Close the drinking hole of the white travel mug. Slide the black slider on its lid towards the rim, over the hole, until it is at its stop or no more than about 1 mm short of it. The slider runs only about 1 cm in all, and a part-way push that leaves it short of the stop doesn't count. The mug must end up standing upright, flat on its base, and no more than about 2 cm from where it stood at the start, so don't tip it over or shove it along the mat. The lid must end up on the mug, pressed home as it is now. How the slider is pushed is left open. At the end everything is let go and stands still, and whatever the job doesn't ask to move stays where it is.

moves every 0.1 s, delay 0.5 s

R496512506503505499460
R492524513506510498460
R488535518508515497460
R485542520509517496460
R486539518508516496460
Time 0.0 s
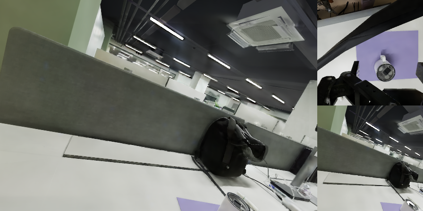C508 R634504332498598480401495486088e649401232

R486539519509517496460
R487539520510518496460
R489535519509516496465
R489537519509517496475
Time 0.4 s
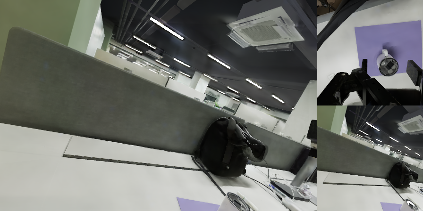C508 R631512337498599487400498497055e648401235

R489538521509517495484
R489535520509516495495
R488538520509516495500
R487539521510517496500
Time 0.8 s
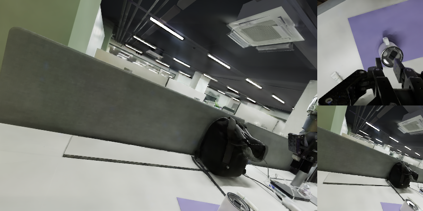C508 R627523343500600496401500514015e645402241

R489537520509516496500
R488538521509517496500
R488540522510517496500
R488536522509516497500
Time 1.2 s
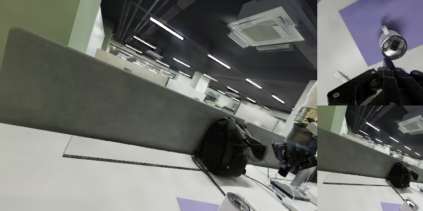C508 R623534348504600505404502529000e642404248

R489536523508515497500
R491534523508514497500
R493528522507511497500
R496526517505507498500
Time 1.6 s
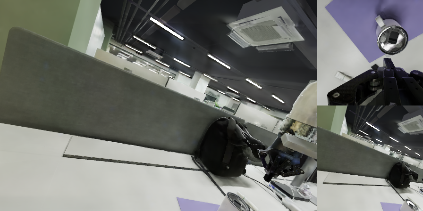C508 R620545353509599514411502545000e639407257

R499522513503504498500
R501519511502502499500
R502515509
R501512508
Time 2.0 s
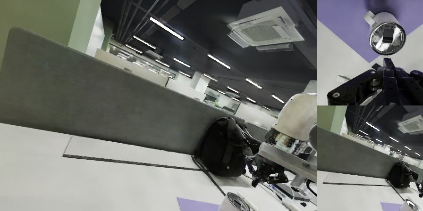C508 R616555357514597519418500557000e634411266

R501511508
R501510507
R501508507
R501507506
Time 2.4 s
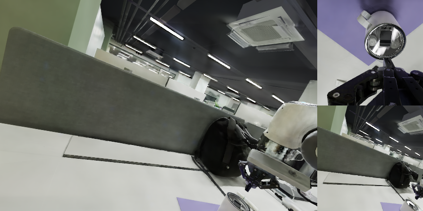C508 R616562358515597520419500559000e631415271

R501506506
R501504506
R501503506
R501501507
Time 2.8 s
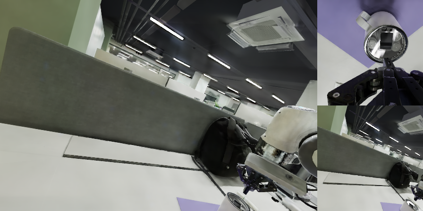C508 R616565359515597520419500559000e630416273

R500500507
R500500506
R501500506
R501501505
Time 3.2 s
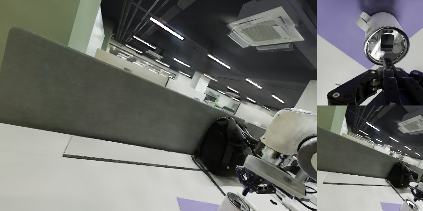C508 R616566359515597520419500559000e629417274

R501501503
hold
hold
hold
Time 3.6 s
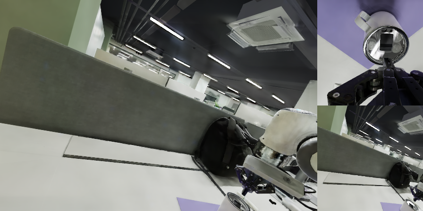C508 R616566360515597521419500559000e629418274

hold
hold
R500506501
R500512502500498500500
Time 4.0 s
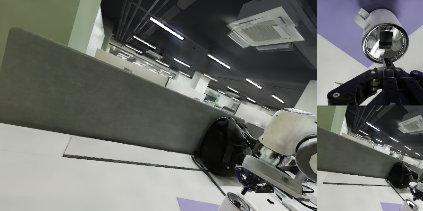C508 R616566360516596521420500559000e628418275

R501516502
R501516502500497500500
R500514502
R500512502
R500510502
R500509502
R500509502
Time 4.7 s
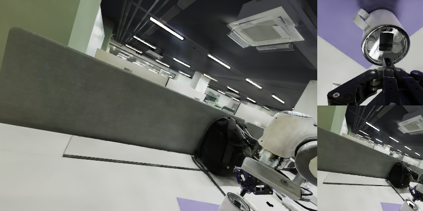C508 R616570361515596522419500558000e628420277

R499509501
R499506501
R499504501
hold
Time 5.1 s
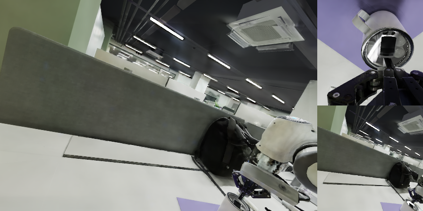C508 R616573361515596522418500557000e626422279

hold
hold
hold
hold
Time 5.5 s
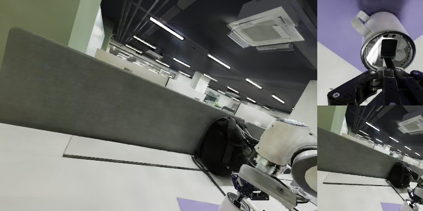C508 R616575361515596522418500557000e625423280

R499501498
R498502496
R497503494
R496502492
R495502491
R495501489
R496501490
R498500491
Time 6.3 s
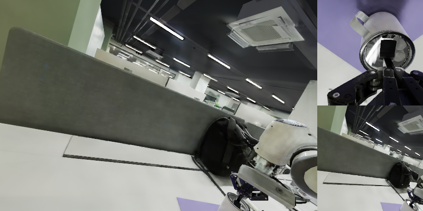C508 R616575361515596522418500557000e625423280

R500500492
R501500493
R501500493
R501500493
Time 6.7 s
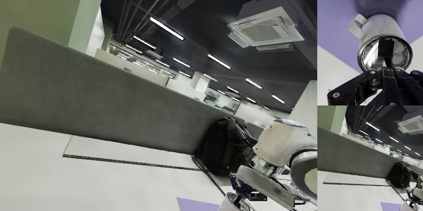C508 R614576360515596522418500557000e624424280

R500499494
R500499495
R501499495
R501499495
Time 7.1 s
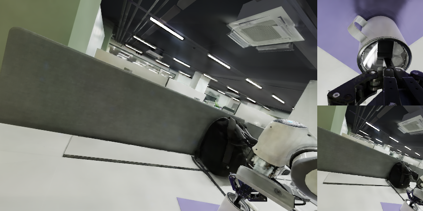C508 R614576360515596522418500557000e623424280

R501499496
R501499497
hold
hold
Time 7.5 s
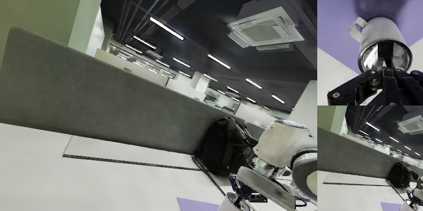C508 R614576359515596522418499557000e623423280

hold
hold
R499499501
R499499501
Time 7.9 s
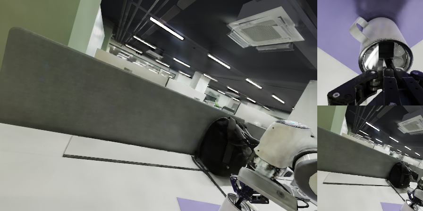C508 R614576358515596522418500557000e624423279

R500499501
R500499502
R500499502
R500499501
R500493501
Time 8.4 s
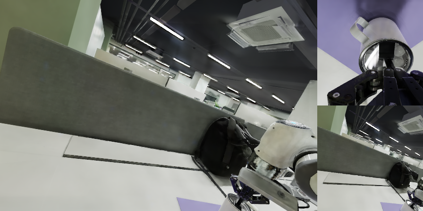C508 R614576358515596522418500557000e624423279

R500487501
R501473502500500499540
R502461501499500499540
R502454501499500500540
R502451500499499500540
R503465498498499501540
R503480496498499501540
R502494494497499501540
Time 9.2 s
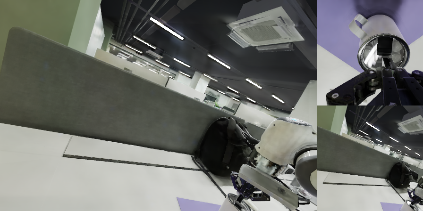C508 R614571359516596523418500558013e625420276

R502502495497499501538
R501504497497499501529
R501503498498499501519
R501502500499499500510
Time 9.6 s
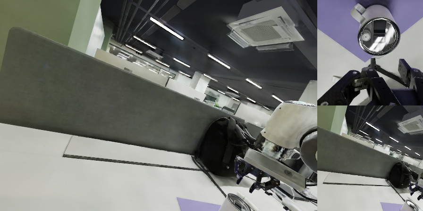C508 R614558360516596524419499558050e629415270

hold
hold
hold
hold
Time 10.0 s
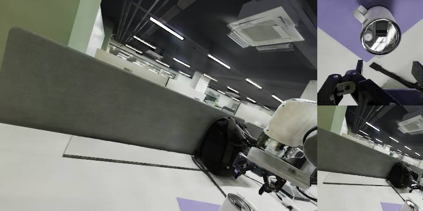C508 R615558359515596522418500558087e630414269

hold
hold
hold
hold
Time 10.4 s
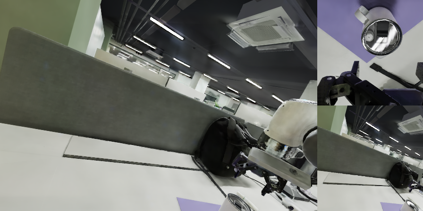C508 R615558359515596522418500557088e631414269

hold
hold
hold
hold
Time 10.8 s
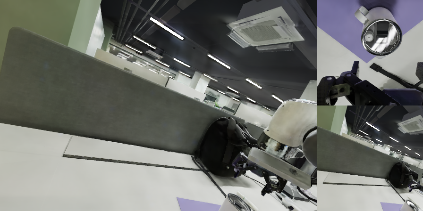C508 R615558359515596522418500557088e631414269

hold
hold
hold
hold
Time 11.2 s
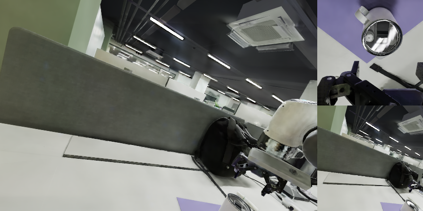C508 R615559359515596522418500557088e631414269

hold
hold
hold
hold
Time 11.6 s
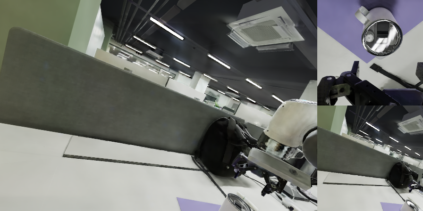C508 R615559359515596522418500557088e631414269

done
